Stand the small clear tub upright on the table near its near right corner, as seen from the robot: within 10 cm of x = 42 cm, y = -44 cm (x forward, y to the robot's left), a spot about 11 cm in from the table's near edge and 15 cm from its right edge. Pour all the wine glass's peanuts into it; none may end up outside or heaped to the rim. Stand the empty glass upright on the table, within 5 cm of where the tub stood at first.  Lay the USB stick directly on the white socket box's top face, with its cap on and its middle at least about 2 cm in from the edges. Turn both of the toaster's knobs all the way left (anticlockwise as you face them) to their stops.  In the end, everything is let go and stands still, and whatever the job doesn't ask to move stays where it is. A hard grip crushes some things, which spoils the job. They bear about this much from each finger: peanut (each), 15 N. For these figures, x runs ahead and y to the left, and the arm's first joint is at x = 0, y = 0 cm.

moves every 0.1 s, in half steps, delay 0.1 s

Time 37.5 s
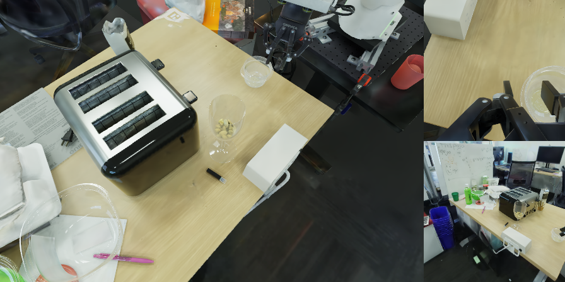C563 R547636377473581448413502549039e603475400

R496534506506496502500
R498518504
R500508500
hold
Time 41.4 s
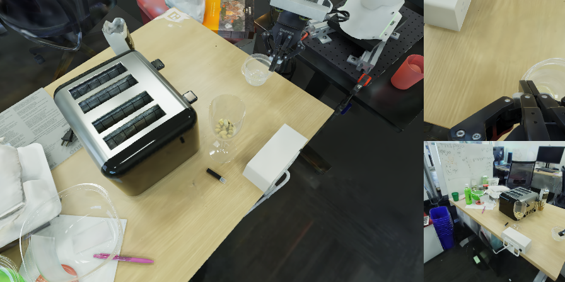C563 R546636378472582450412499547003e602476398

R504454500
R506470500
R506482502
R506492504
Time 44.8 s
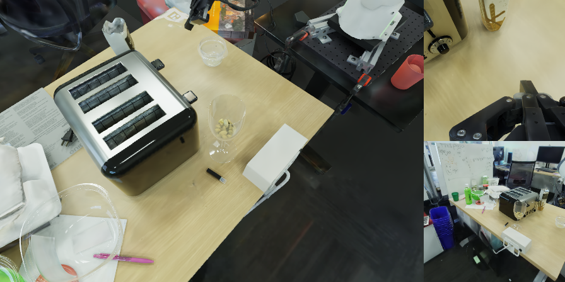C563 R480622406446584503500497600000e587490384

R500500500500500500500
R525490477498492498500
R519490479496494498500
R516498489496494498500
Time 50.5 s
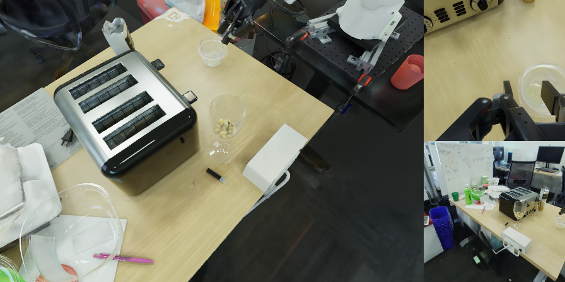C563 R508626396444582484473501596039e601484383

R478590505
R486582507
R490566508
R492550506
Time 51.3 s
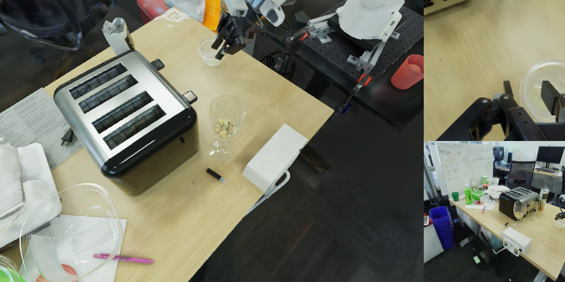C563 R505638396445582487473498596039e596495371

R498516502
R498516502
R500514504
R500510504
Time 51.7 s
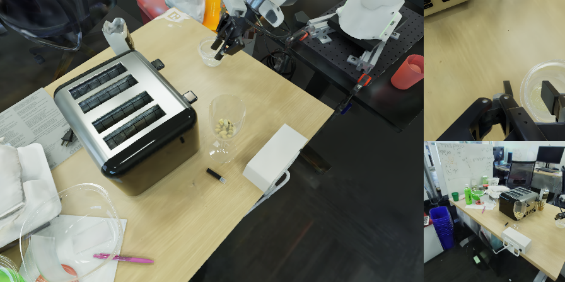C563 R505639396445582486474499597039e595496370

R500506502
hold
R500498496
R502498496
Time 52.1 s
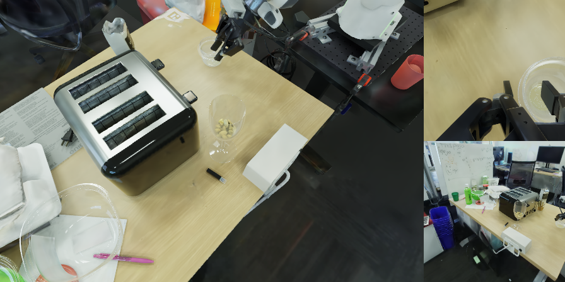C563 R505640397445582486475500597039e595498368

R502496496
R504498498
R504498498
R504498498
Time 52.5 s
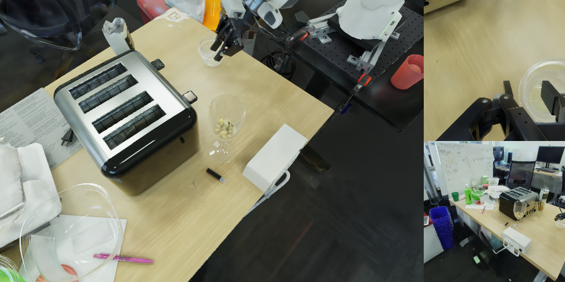C563 R504640397445582486475499597039e595498368

R504498498
R504498498
R502496500
R502496500
R502496502
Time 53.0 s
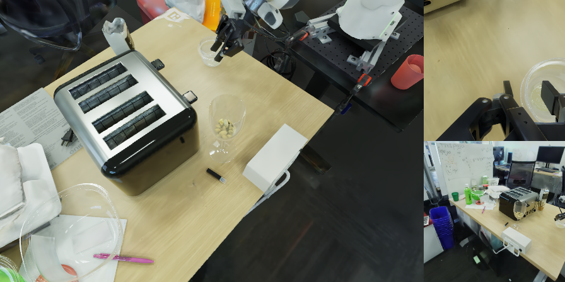C563 R505641396445582486474500597039e595498368

R502496502
R502496502
R502496502
R502496502
R502496502500502500461
R502498502500502500461
R504498500500500500464
R504498500500500500474
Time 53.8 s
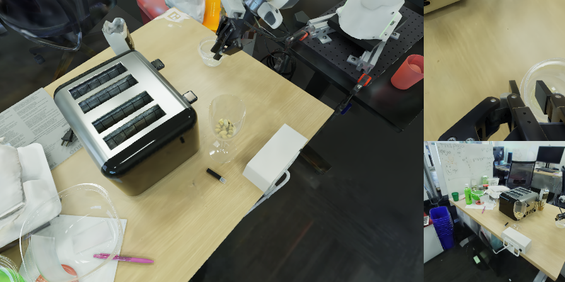C563 R505640396445582486475500597016e595498368

R502498500500500500483
R502498500500500500493
hold
hold
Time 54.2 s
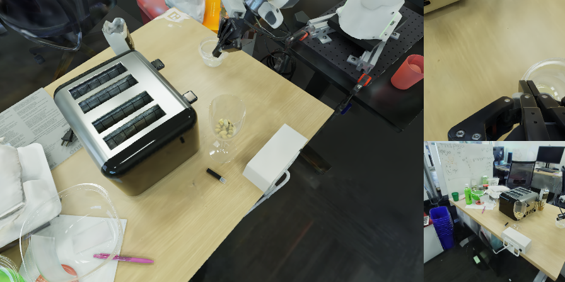C563 R505640396445583486475500597003e596497369

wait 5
R498496500
R498490500
R498476500
R498462500
R500452498
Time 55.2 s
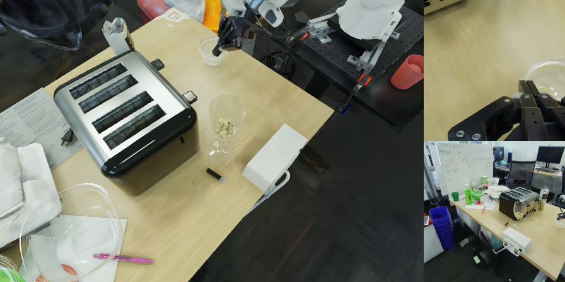C563 R505638397445583487475499597003e596496370

R502446496
R504454494
R504466494
R504480494
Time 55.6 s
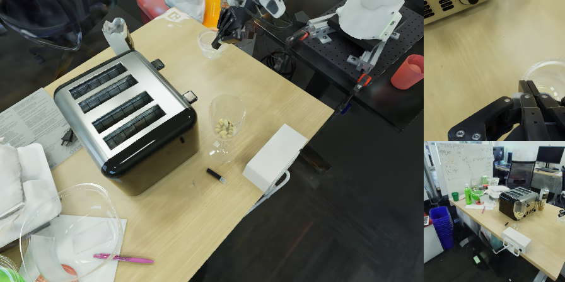C563 R504631397445582487475499597003e598491374

R504490496
R502496498
hold
hold
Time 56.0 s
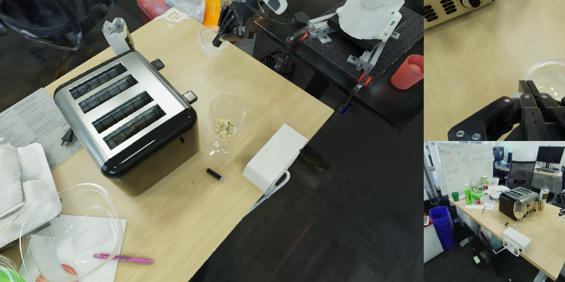C563 R505630397445583486475500597003e599489376

hold
hold
R490496502500502500497
R482496505498504498497
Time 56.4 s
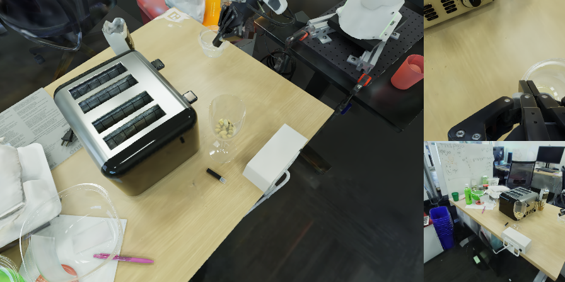C563 R505630397445583486475499597003e599489376

R453492516498512496497
R427488525496520494497
R387486538500534496497
R356486547502546498497
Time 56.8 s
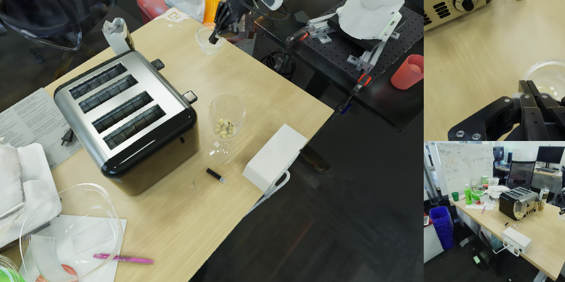C563 R499628400447584489481500598003e595490378

R340496556504554504497
R334514562506558508497
R360548561504552506497
R388576556500544502497
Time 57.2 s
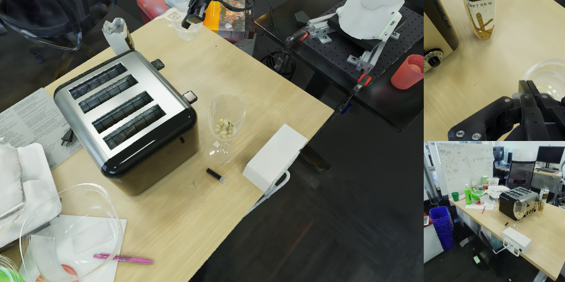C563 R477621409443582503505500600003e585494381

R429600537500530498497
R457608524500520498497
R478600509502512498497
R486590497500508498497
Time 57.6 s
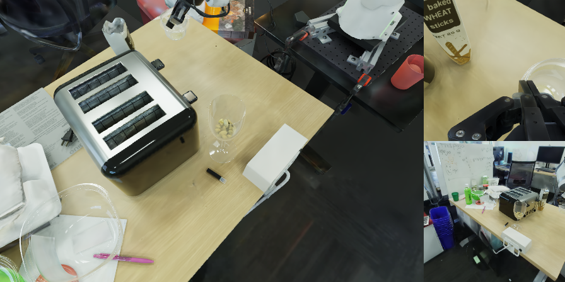C563 R469629414443582510516499599003e576503379

R488578492e471566473
R490570492
R492558492
R492552494
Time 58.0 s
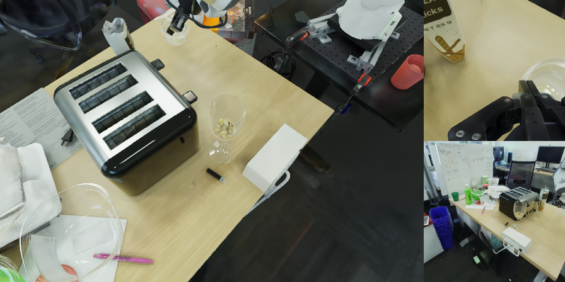C563 R469634414444582512517498598003e574508376

R494546494
R494544492
R494542492
R494542494
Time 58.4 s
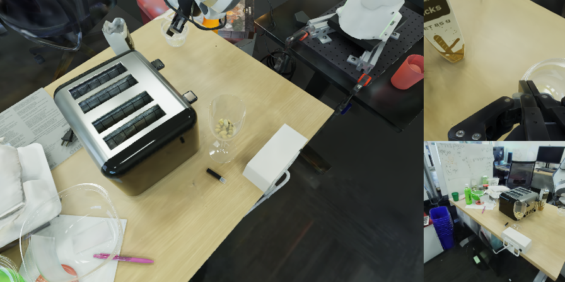C563 R468635414444582511518499598003e573510375

R496540496
R498530500
R498518502
R496506502
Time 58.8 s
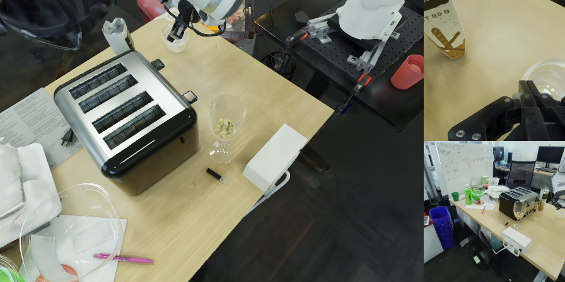C563 R468640413444582511518499598003e572512374

hold
hold
hold
R504498498
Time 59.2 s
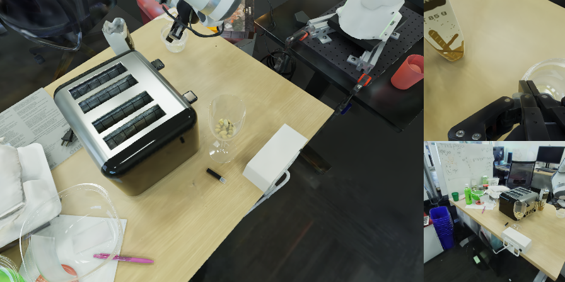C563 R467640414444582511518499598003e571513374

R506498498
R506498498
R506498498
R506498498
R506498498
R506498498
R506498498
R506498498
R506498498
R506498498
R506498498
R504498498500500500540
R504498500500500500540
R502498500500500500540
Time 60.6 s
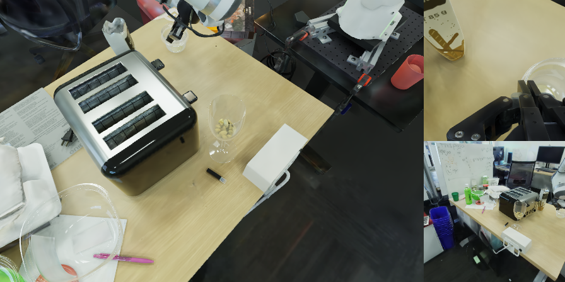C563 R468641413444582511519500598015e571513375

R498494502500500500532
R494492500500500502523
R494492502500500502514
R496494502500500500505
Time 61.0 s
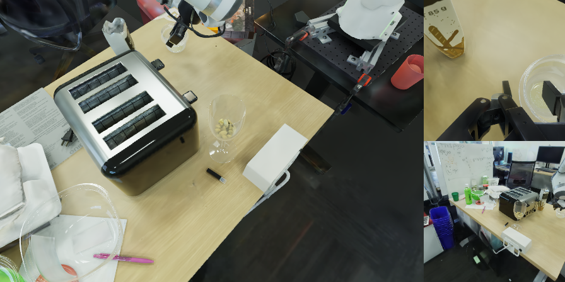C563 R468641413444582510519500598047e572513375

R496496504
R498498504
R498500506
R498500506
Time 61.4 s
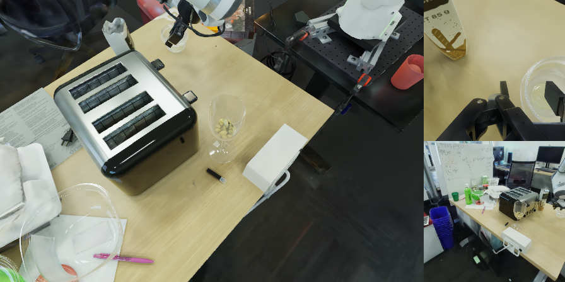C563 R468640413444582510519501598047e572512375

R498500506
R500502502
hold
R502490496500498500500
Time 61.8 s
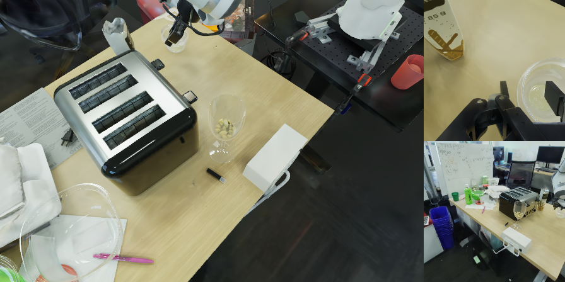C563 R468640414444582511519500598047e572512375

R504478494
R511460476496490506500
R518446459492480510500
R523460425485462519500
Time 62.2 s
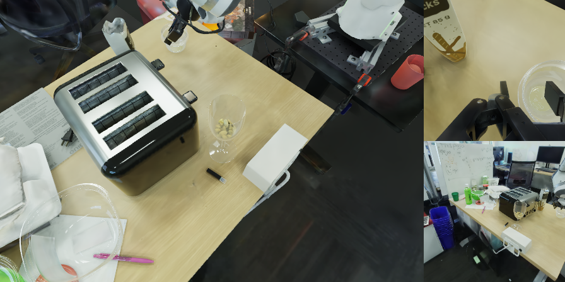C563 R468636412443582508516501599047e574510375

R526478399477448527500
R530504387469442533500
R530518389465440537500
R524524401460444543500
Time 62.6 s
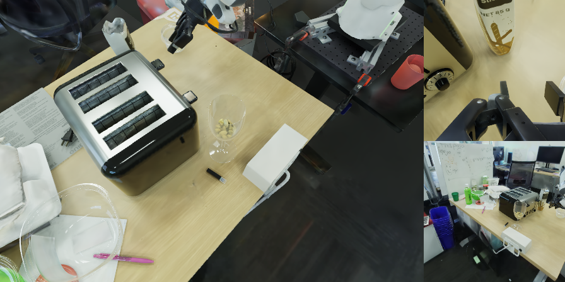C563 R472637394435573478489519598047e579507371

R513522414456448546500
R501520430454454550500e431554524
R494524440452460552500e406574541
R486522455456468550500
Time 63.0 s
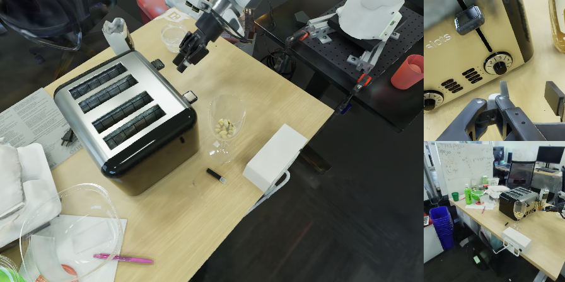C563 R476640379433549444459539582047e574511373

R481520469460476549500
R479520481473484539500e422576549
R479522483483490529500e436562546
R476520491493494522500
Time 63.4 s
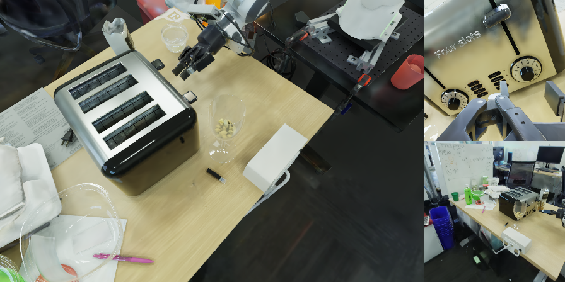C563 R477641374433524430444547569047e564519380

R478512497499496514500
R484512501504496510500
R490516504506496508500
R494518504506498508500
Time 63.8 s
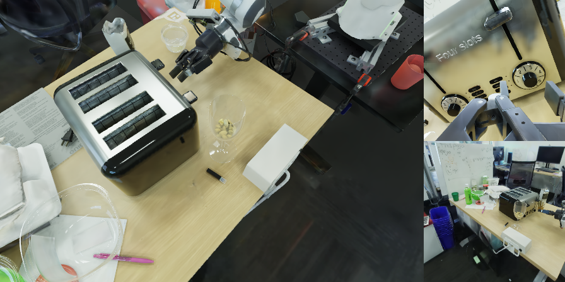C563 R475640373432519429442546567047e560521383

R494518506506498506500
R494518506504498506500
R494514506
R494508508
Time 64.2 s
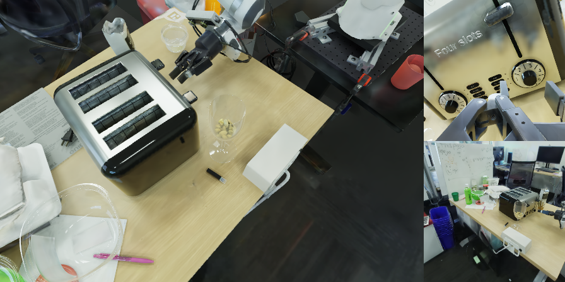C563 R475642373433519428440544567047e560522383

R496502506
R496498504
R496494502
R498494500
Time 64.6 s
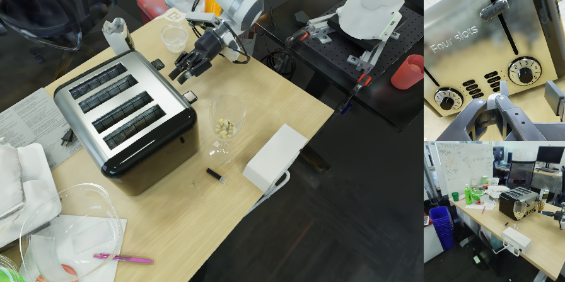C563 R474643373433519428440543567047e559524383

R500496500
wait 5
R502498498
R502498498
R502498498
hold
hold
